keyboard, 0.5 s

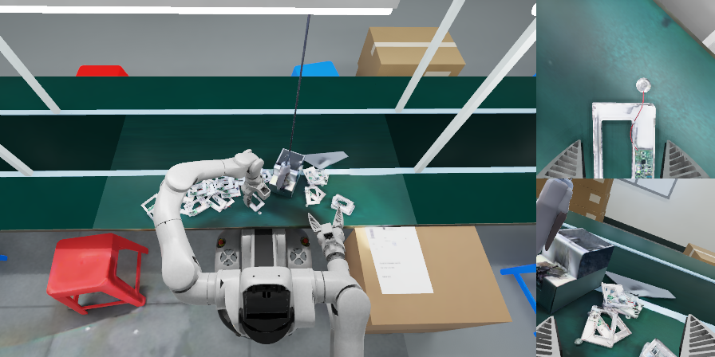R 265 1179 534, -2 36 93, 93 -34 15, 119. L -45 1331 666, 0 100 0, -72 0 -70, 76. Camera 1359, 2 86 51, 100 -2 0

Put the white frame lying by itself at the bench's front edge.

L> f10
